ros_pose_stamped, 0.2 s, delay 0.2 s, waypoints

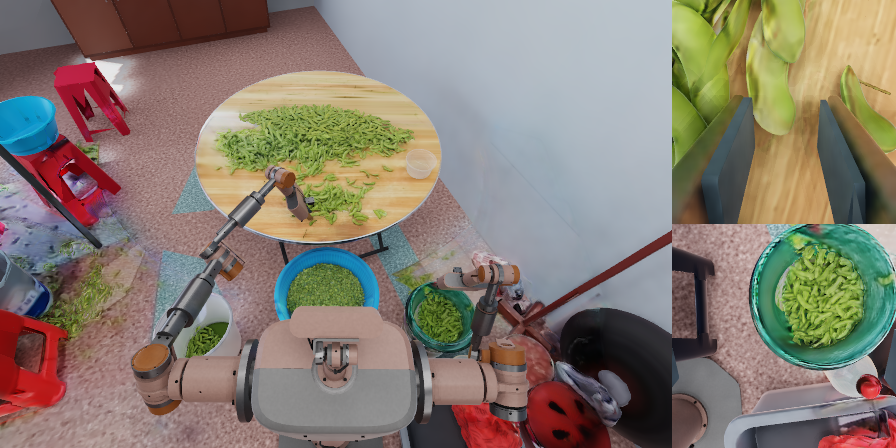R 376 -422 8, 31 -1 -95, -3 -100 0, 78. L 681 103 18, 9 -38 -92, -97 -24 0, 24. Camera -158 7 1156, 57 -1 -82, 0 -100 2
right_pose: {position: {x: 0.3757, y: -0.4215, z: 0.0078}, orientation: {x: 0.988, y: -0.017, z: 0.155, w: 0.003}}
right_gripper: {position: 0.0780}
left_pose: {position: {x: 0.6807, y: 0.1028, z: 0.0184}, orientation: {x: 0.771, y: -0.606, z: 0.155, w: 0.124}}
left_gripper: {position: 0.0240}

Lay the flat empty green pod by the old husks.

right_pose: {position: {x: 0.3763, y: -0.4215, z: 0.0080}, orientation: {x: 0.988, y: -0.017, z: 0.155, w: 0.003}}
left_pose: {position: {x: 0.6829, y: 0.0985, z: 0.0184}, orientation: {x: 0.771, y: -0.605, z: 0.155, w: 0.125}}
